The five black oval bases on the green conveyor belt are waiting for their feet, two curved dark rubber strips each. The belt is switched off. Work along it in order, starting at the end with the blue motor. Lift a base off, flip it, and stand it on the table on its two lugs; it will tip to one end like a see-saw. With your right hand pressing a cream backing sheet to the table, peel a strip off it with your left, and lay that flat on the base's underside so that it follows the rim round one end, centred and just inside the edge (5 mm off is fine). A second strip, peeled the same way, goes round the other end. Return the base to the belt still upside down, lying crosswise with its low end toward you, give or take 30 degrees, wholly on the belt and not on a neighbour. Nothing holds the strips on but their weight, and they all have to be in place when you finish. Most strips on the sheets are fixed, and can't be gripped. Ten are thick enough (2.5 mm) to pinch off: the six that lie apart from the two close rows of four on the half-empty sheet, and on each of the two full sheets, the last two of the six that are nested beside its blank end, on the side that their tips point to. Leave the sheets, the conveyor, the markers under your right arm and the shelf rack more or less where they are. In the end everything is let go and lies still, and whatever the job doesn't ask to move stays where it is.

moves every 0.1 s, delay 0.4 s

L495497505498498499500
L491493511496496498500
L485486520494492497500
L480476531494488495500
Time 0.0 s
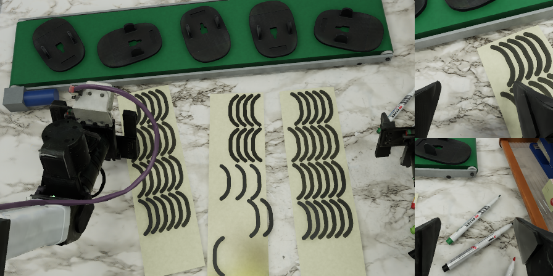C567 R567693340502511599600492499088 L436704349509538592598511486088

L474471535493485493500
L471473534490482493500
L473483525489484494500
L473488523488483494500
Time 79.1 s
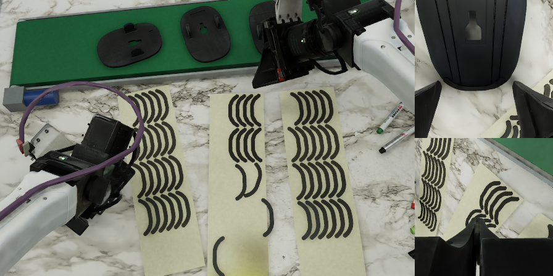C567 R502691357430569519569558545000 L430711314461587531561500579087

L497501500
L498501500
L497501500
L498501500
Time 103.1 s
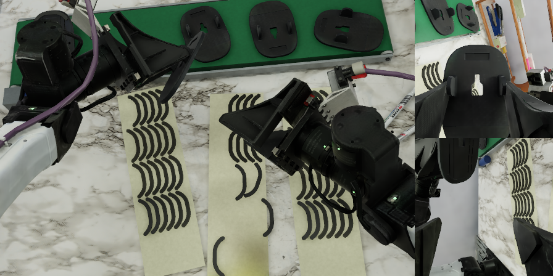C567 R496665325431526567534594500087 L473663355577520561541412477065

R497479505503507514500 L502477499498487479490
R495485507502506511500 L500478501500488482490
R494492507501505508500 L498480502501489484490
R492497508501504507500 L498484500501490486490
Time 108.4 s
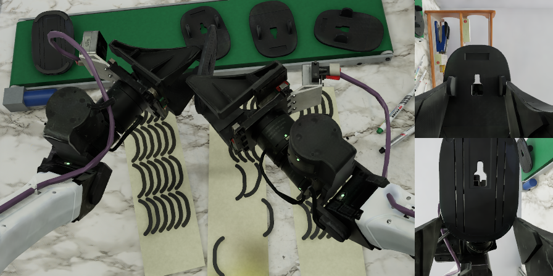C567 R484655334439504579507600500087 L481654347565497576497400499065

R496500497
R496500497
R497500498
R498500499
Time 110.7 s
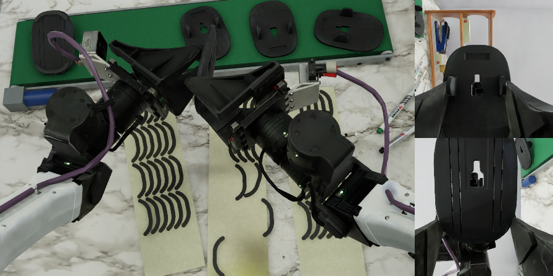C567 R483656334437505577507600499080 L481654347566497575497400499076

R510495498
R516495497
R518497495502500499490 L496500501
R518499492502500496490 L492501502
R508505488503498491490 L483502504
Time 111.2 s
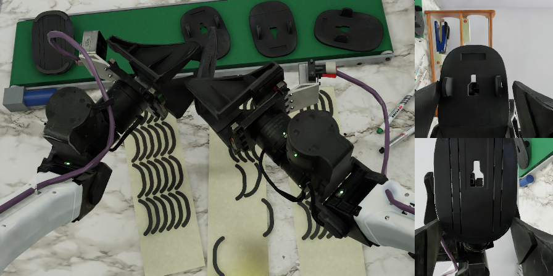C567 R483656334437507577508600498080 L481654347566497575497400498087

R499511485504497487490 L474502506
R490517485506497482490 L464505507499499504500
R484519486507497480490 L461507505498500508500
R477516487508496478490 L463510502498501515500
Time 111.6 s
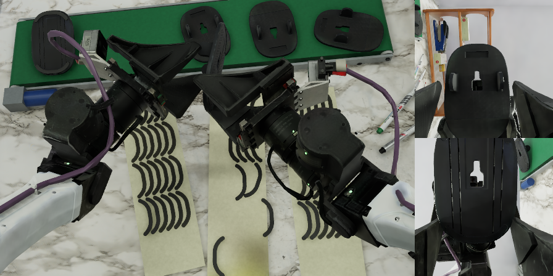C567 R486655334438506578508600499080 L481653347566496575497400497087

R474514492509496478490 L466511499498502521500
R474517496510497477490 L471510497498504525500
R475523496509497475490 L472514496497504528500
R475526494509496474490 L472520495495505529500
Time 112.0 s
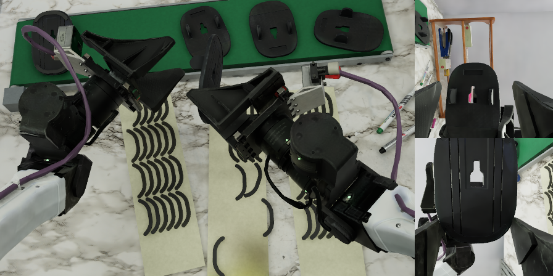C567 R484658331436512576522598503080 L470654350564498577500400497087

R475525494509496475490 L472526494493505529500
R475523494509495475490 L471528493492506529500
R476523495509495475490 L471527491492507529500
R476524495509494475490 L471526490492508529500
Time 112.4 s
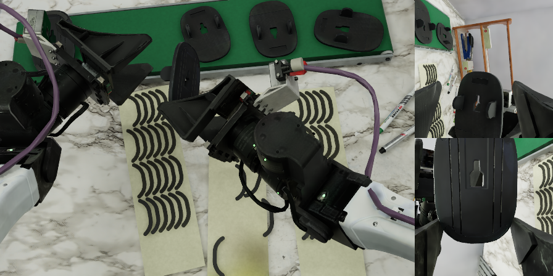C567 R475661329435518574539591511080 L461653352564508576522403492087

R477523494509494476490 L470527489492509528500
R477524494509493476490 L470531489491510528500
R477525493509493476490 L470535489489510527500
R477524493509492476490 L470534487488511527500
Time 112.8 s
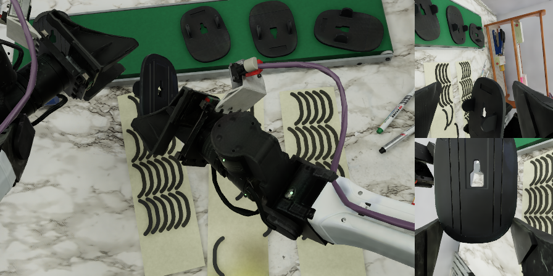C567 R465665327435526571555581520080 L453656353562525574548413489087

R477524493510492476490 L470531487489512526500
R477524493510491476490 L467529486489512526500
R478524493509491476490 L466529486489512526500
R478524493509490476490 L466530485488512526500
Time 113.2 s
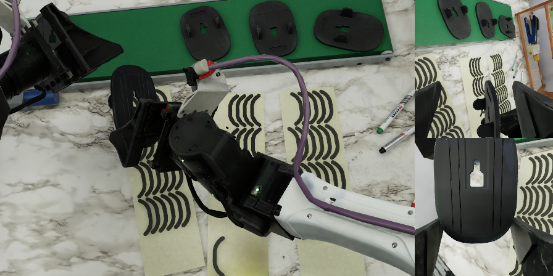C567 R457670326436534569568567530080 L445658354559541570569429484087

R479524493509490476490 L466529484487513526500
R479525492509489476490 L466528483487514525500
R479526492509489476490 L465526482487514524500
R479528491509488477490 L465526480486515523500
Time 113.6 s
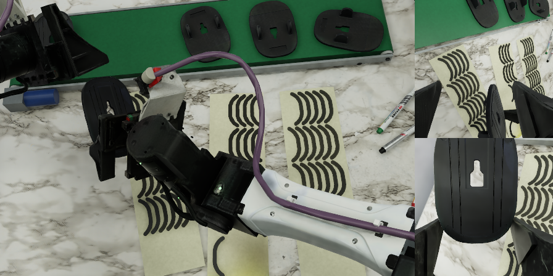C567 R447674324436541565575551541080 L437662355554556563582448475087

R480529491509488477490 L465524480486516523500
R481532491508487477490 L466523480485517522500
R480533491508487477490 L466523479484517522500
R482539491508487478490 L466523478483517521500
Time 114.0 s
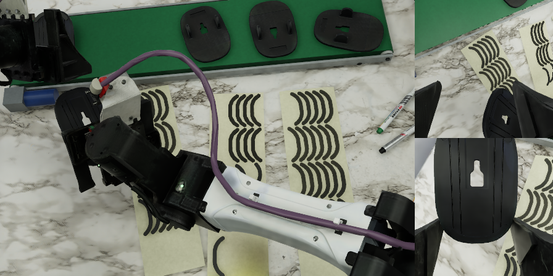C567 R438679323437548562578534553080 L428666355547570554588469465087

R484545491507487479490 L465522477483518520500
R490549491506489482490 L467520477483517518500
R494547492505491485490 L470518476483516516500
R498537493503494489490 L476516476484512512500
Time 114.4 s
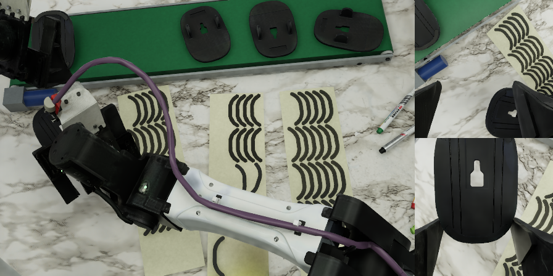C567 R430685322439554558575517564080 L419669356538581544586487451087

R498527495503496494490 L481513476485510509500
R497518496503497498490 L484512477486507507500
R497514497502498499490 L486510478487505505500
R497516497502498500490 L487510479487504504500
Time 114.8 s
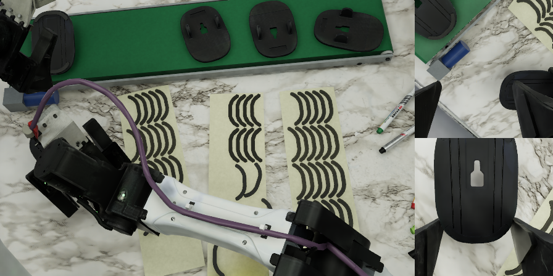C567 R426699320442561554570503571080 L411673356528590534578499437087

R499518496 L490510479488502503500
R500522496 L491510480488501502500
R500524496501498498490 L492509479488501502500
R500524496501498498490 L491509480488501502500
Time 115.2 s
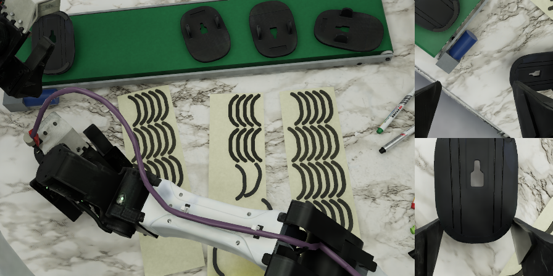C567 R425702320443562554569501572080 L407674355523593528571503430087

R500524496501498498490 L491510481488502502500
R501523495501498498490 L492509480488501501500
R501519495 L494509480489500500500
R501516496 L495508480489498499500
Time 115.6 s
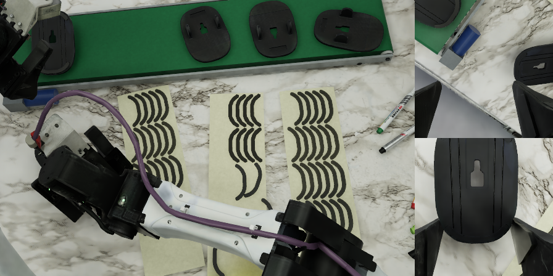C567 R425704320442561554569501572080 L405675355521594526569505427087

R500514496 L496507480490497499500
R500514496 L497507480490497499500
R501514495 L497507480490497499500
R501514495 L497507482490497499500
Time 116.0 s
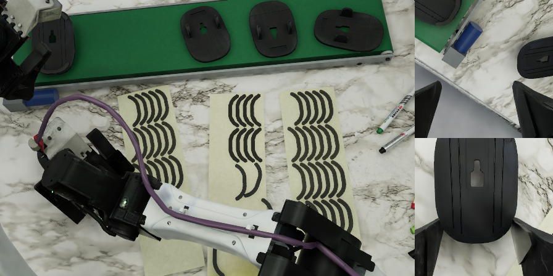C567 R425707320442561554569501572080 L404675355519595524566506425087

R501511496 L499506485492498498500
R499505497 L501504489494499499500
R500502499 L502501494497499499500
R501502499 L502499497
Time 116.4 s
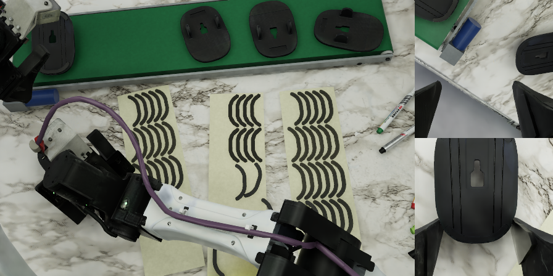C567 R425708320442561554568500573080 L403676353519596522567504425087

R501502499 L502498500
R501502499 L501498501
R501502499 L501498502
R501502499 L501498502
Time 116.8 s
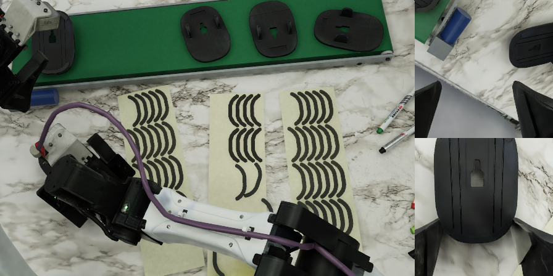C567 R425710319442561554568499574080 L403677350519597515567498426087

R501502499 L501498502
R501502499 L501499502
R501502499 L501499502
R501502500 L501499501
R501502500 L501499502
R501502499
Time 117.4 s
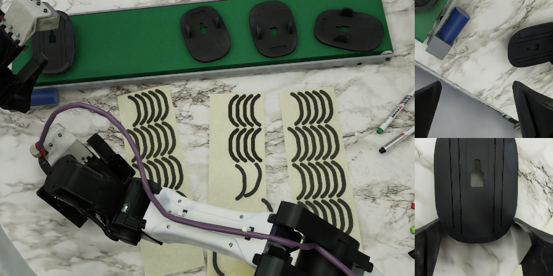C567 R425710319442561554568499574080 L403677350519597515568498426087

R501501500499500499514 L501499502501501500460
R501501500499500499509 L501499501501501500460
R502501500499501499508 L501499501501501500460
R501498500 L501499501501501500463
R502497500 L501499501501501500467
R503496499 L500499501501501500481
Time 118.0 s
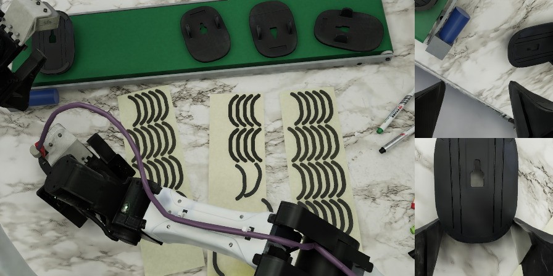C567 R425710319442561554568499574083 L403677350519597515568498427063

R505494497
R507493495
R509491493
R511489492
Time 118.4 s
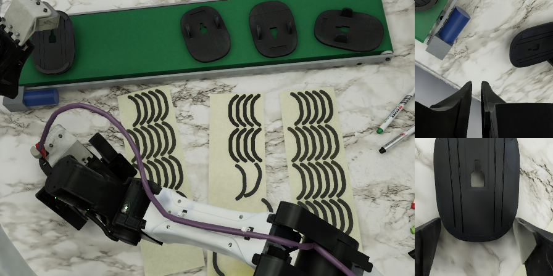C567 R425710319442561554568500574087 L403677350519597515568498427012

R511489492
R511487492
R511485492
R512484492
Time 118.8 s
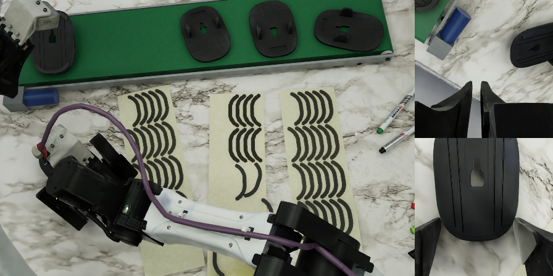C567 R425711319442561554568500573087 L403677350519597516568498427012

R511482493
R508482495
R506482497
R505482498
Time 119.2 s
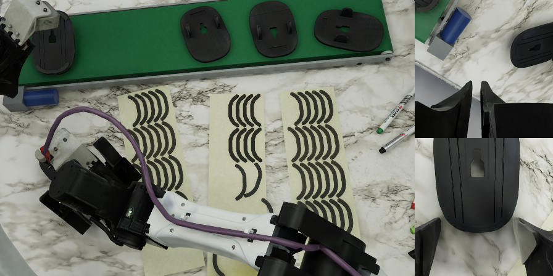C567 R427711317442562553568500573087 L403677350519597516568498426012

R505482498
R505482498
R505482498
R503483499
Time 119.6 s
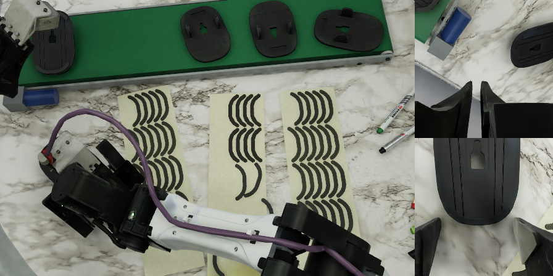C567 R428711316443563553568500573087 L403677350519597516567499426012

R500483502
R498484504503500503500
R497486505503500503500
R497489505502500503500
R496493504502500503500
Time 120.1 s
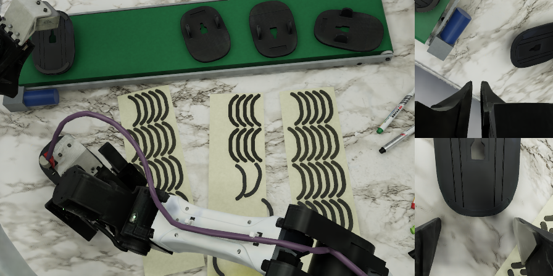C567 R430710314444565552568499574087 L403677350519597516567498426012

R496497504
R497498503
R497499503
R498500502
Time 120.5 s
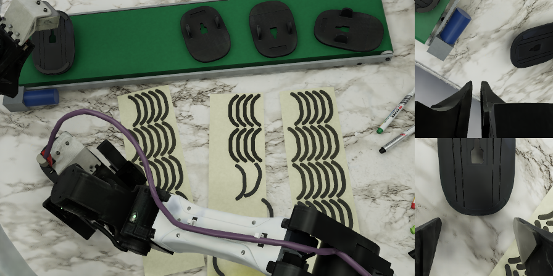C567 R431707314444563553568498574087 L403677350519597516567498426012

R500501502
R501502501
R501503500
R501503499
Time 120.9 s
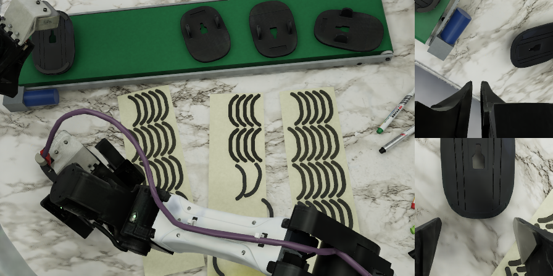C567 R430706315442562554568499574087 L403677350519597516567499426012

R501503499
R501503500
R501502500
hold
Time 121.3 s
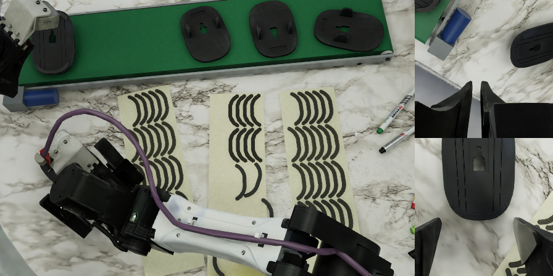C567 R429706315442561554568499574087 L403677350519597516567499426012

hold
R501492499499500499460 L500501500500500500506
R502483498499500499460 L501501500500500500506
R508469501498500500460 L509502498500498500505
R512455504498500501460 L516503497500496500500
R510453505498500502460 L515501497500496500500
R518457512496500504470 L519501499501495501500
R528471518492499504493 L518502499502493501500
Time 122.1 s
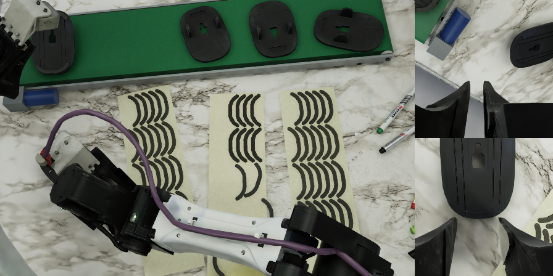C567 R430706314443562553568498574047 L403677350519597516567498426017

R537484522489499503500 L520505496501491501500
R543494524487499502500 L523505495501490502500
R540496523486498503500 L525504497502489503500
R537498518486497504500 L526505496502488503500
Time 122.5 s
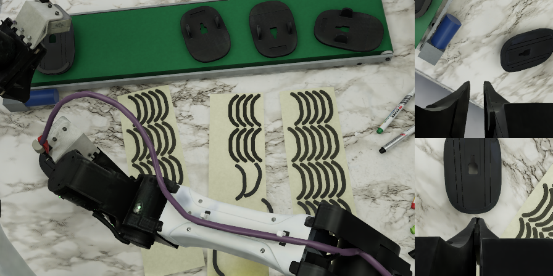C567 R433694316441561553568501574000 L408678348520597515568498427018

R525498508488496504500 L517504499502489503500
R525499508488496505500 L517505499502488503500
R525498510488495505500 L519506499502487503500
R531499513486496506500 L525509496501486504500
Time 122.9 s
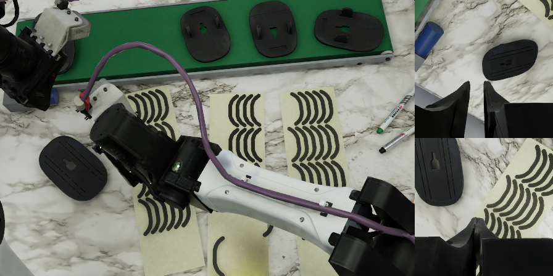C567 R447692326442564549570509571000 L417679345520597516572497431018

R524497512489496505500 L520506498501489503500
R528497513489497505500 L521505499502488503500
R527498511488495505500 L521506499503486503500
R532501510486494504500 L526508496502485504500
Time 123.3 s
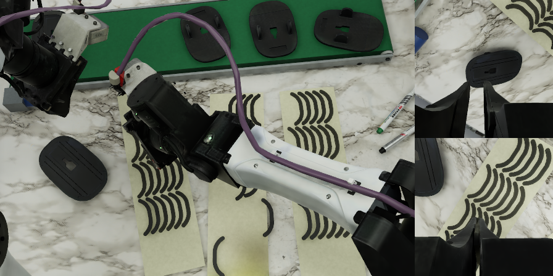C567 R456692331439567542569518570000 L425681342519597518577497436018

R525501506488494503500 L521506499502488503500
R530502509488495503500 L522505500503487503500
R530501508487495504500 L522506500503486503500
R533501510486494504500 L526508497503485503500
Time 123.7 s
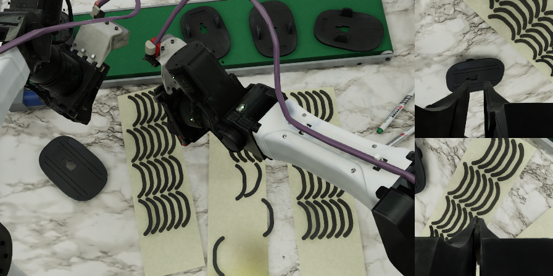C567 R466692339436567538569527567000 L434683339517597519581497442018

R525501506488494503500 L522506499503488503500
R527502509488495504500 L522506500504487503500
R525503511487494504500 L522506501504485503500
R528507513485494505500 L527507499504484503500
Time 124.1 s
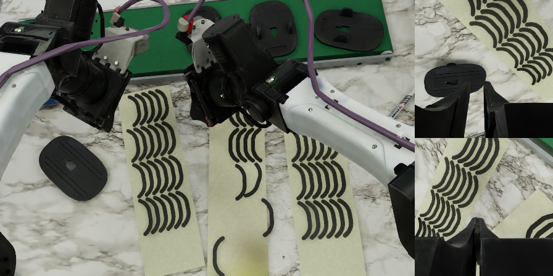C567 R476693345434568532568535564000 L442684336515597520585498448018

R521510510487494504500 L522506500504487502500
R525521509485495503500 L524507500504486502500
R526527506483494502500 L525507500505485502500
R526528508483494503500 L529507500505484502500
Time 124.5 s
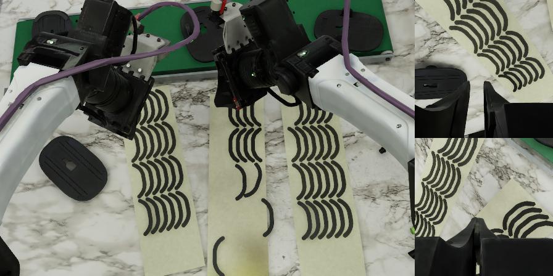C567 R486691351432568527567542562000 L451686333512597522589499455018

R519533504485494503500 L536509497505484502500
R515538499487495503500 L538510497505483502500
R506537493489495503500 L533512499505483502500
R499535491491495503500 L533516500504482503500
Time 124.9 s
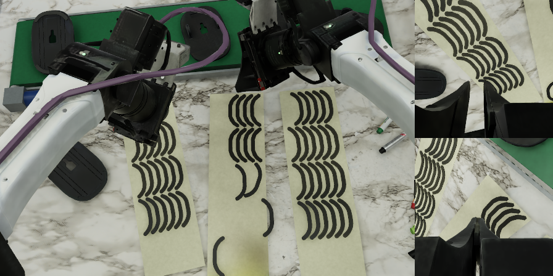C567 R495693358430568522565548558000 L461688330511597524592499462018

R495533489493495503500 L534520501504481503500
R495532490494495503500 L532521502503482504500
R495530490494496503500 L536521503505482503500
R494527491494496503500 L538519505506482501500
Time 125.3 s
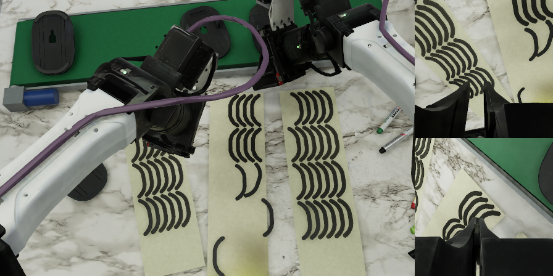C567 R502701361430569517565553555000 L474688325511596527595498469018

R494523491494496503500 L534516509507484501500
R496521491493497502500 L533519509508485500500
R497521490493497502500 L528521511508486500500
R498521489493497502500 L524521511508487501500
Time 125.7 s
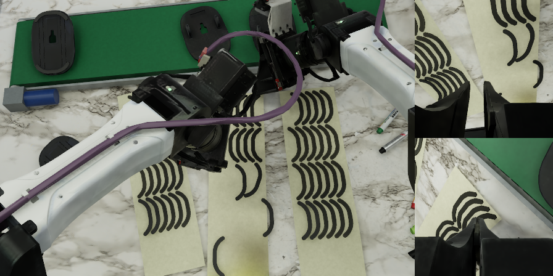C567 R502705361429569516564553555000 L483693320506596527598500480018

R498521489493496502500 L517524513507489501500
R498522489493497502500 L512525513506491502500
R498521489493496502500 L507524514506493502500
R498521488493497502500 L503525512506494503500
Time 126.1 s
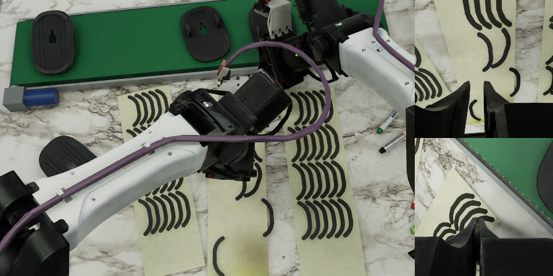C567 R501706361429568517564553556000 L493697318505595530599498489018

R498520488493497502500 L500524511505495504500
R497520488493497502500 L499523510504496504500
R497519489493497502500 L499522510504496504500
R497518490493497502500 L498523510504496504500
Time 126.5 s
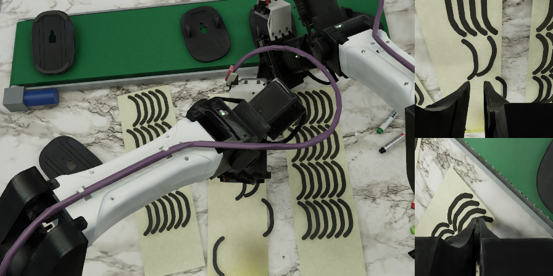C567 R502707361429568517564553556000 L497701319506594532600496494018

R498519489493497502500 L497524509504496504500
R498519489493497502500 L497522509504497505500
R498519489493497502500 L497519509504497505500
R498518489493497502500 L498515510504497505500
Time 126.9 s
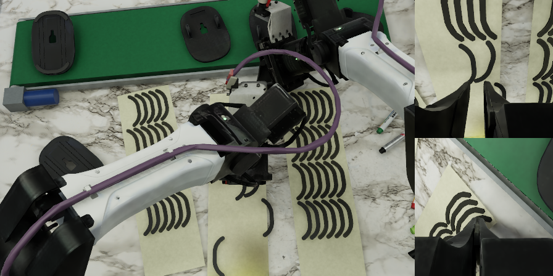C567 R502708361429569516564553556000 L498703319507594533600495495018

R498517489493497502500 L497515509503497505500
R497517489493497502500 L496515508503497505500
R498516489493497502500 L496515508503497505500
R499512492495498501500 L496512507503497505500
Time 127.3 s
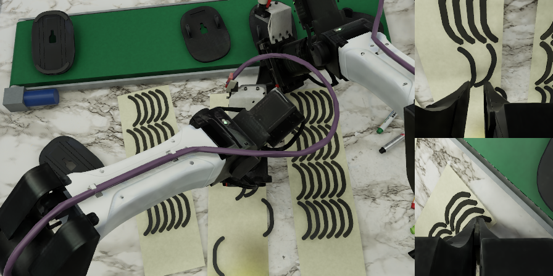C567 R502709360429569516564553556000 L498706319507594534600494495018

R500509494496498500500 L497507505502498503500
R502509495497499499500 L498501503
R502508496497500498500 L500499502
R502508496497500497500
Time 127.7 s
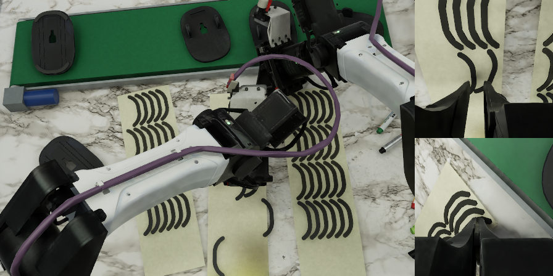C567 R501711359427567513561556555000 L498708320504594535600497496018

R502508497498501497500
R502508497498501497500
R502508497498501497500
R502508497498501497500
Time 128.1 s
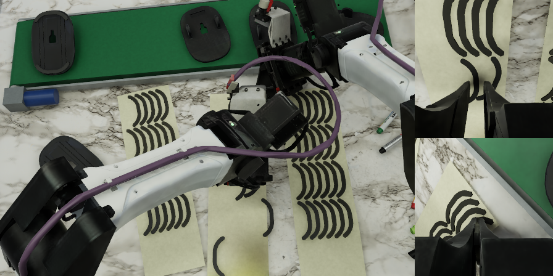C567 R501711359425565512559558556000 L497710321502593537600499498018

R502507497498501497500
R502507498498501497500
R502507498499501497500
R502507498499501497500
R502507498
R502507498499501497500
R502507498499501497500
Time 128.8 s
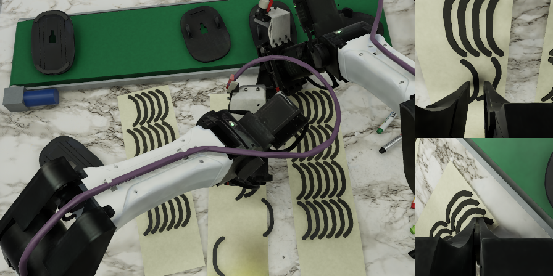C567 R501711359425565511559558556000 L497710321502593537600499498018

R502507498499501497500
R502507498499501497500
R502507498499501497500
R502507498499501497500 L500500498499499500500
R502507498499501497500 L500502498
R502507498499501497500 L499503497
R502507498499501497500 L499505497499498501500
R502507498 L498507497
R502507498 L498509497498499502500
R502507498 L497511496497499503500
R502507498499501497500 L497513496497499503500
R502507498 L497513496497499503500
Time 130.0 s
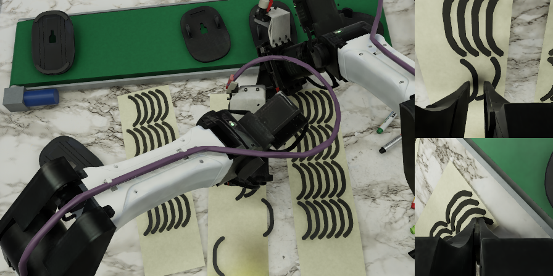C567 R501711359425565511559558555000 L498710321502593537600498499018

R502507498499501497500 L497511496498499503500
R502507498 L497508497498500502500
R502507498 L498507497
R502507498 L497507497
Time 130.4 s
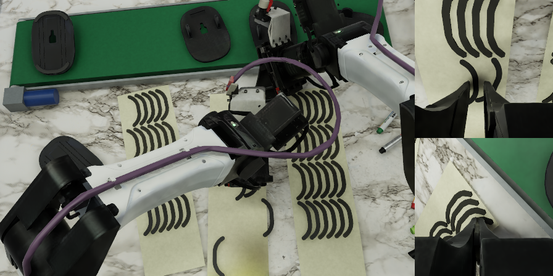C567 R501711359425565511559558555000 L497711321501593536600499499018

R502507498499501497500 L497507497
R502507498499501497500 L497507497
R502507498499501497500 L497506498
R502507498499501497500 L497506497
R502507498499501497500 L498506498
R502507498499501497500 L498506498
R502507498499501497500 L498506498
R502507498 L498506498
R502507498499501497500 L498506498
R502507498 L498506498
R502507498 L498506498
R502507498 L498506498499500502482
R502507498499501497500 L498505498499500502482
R502507498 L495505498499500503488
R502507498 L494505497498500503500
